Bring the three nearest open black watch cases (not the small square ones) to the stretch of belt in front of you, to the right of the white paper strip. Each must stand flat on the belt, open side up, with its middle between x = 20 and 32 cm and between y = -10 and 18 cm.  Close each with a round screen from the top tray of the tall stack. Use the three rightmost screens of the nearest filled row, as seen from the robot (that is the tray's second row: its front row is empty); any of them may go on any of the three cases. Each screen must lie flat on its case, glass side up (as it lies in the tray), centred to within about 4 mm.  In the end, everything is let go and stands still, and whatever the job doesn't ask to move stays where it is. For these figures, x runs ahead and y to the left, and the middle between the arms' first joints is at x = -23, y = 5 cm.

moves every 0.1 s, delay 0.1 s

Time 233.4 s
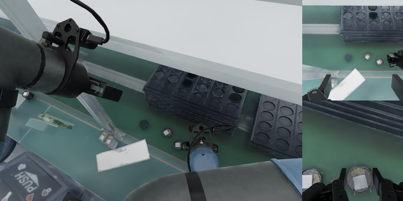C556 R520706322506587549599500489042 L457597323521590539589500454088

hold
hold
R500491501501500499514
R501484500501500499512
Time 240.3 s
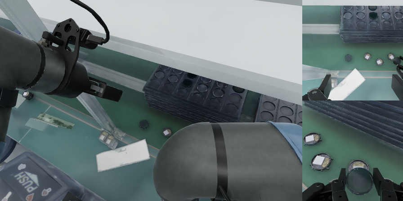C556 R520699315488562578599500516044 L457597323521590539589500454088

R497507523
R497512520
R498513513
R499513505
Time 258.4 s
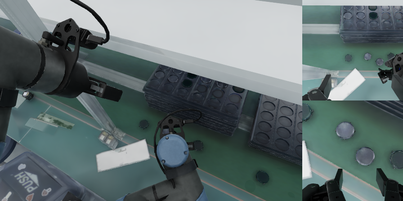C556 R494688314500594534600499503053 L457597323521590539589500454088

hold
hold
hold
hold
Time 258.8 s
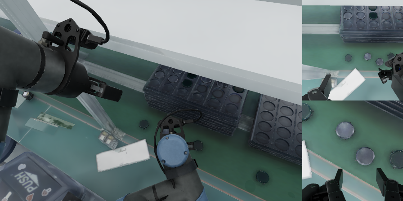C556 R494688314500594534600499503053 L457597323521590539589500454088

done
